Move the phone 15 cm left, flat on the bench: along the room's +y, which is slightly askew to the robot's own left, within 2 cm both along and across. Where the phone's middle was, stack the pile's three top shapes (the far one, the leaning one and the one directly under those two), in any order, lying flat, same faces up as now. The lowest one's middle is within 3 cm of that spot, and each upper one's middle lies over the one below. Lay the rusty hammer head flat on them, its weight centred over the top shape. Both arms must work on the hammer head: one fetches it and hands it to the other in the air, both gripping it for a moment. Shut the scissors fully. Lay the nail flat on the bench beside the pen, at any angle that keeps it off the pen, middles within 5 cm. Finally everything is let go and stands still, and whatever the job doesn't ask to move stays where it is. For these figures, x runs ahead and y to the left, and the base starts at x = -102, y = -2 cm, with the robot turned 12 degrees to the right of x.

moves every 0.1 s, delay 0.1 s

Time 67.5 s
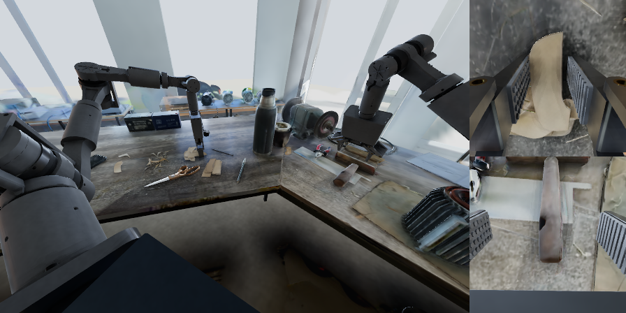C535 R607584369538586532564500423081e618537289 L457614414500600500530500404031e394521380 E529536

L501485501
L501485501
L501485501
L501491501
L501497501
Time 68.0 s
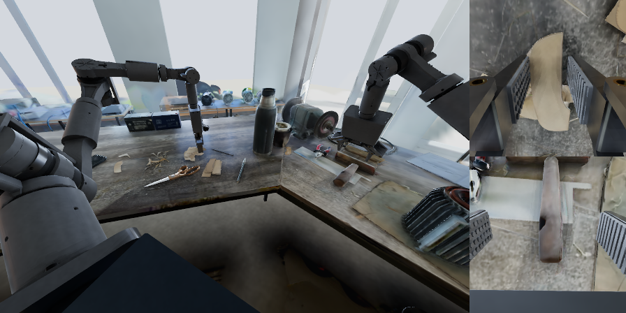C535 R607584369538586532564500423081e618537289 L457607414500600500529500404031e394519379 E529536

hold
hold
L496499501500498500500e498500499
L483497504500492500500e488500496
L465495508501484500500e475501491
L449494509501476500500e463503485
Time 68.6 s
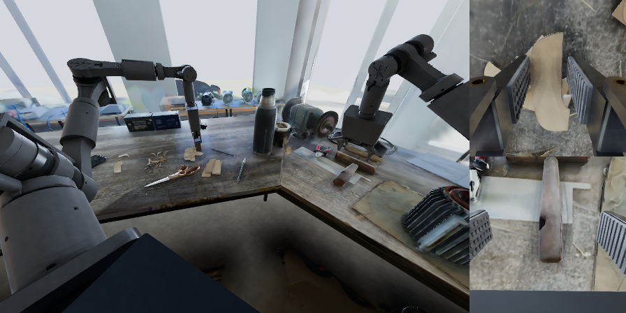C535 R607584369538586532564500423081e618537289 L453605415500600500537500407031e390519378 E529536

L436494507501470500500e454505479
L425495504502466500500e448507472
L418497497502462500500e444510465
L414499490501459499500e444513459
L415502483500459499500e447515455
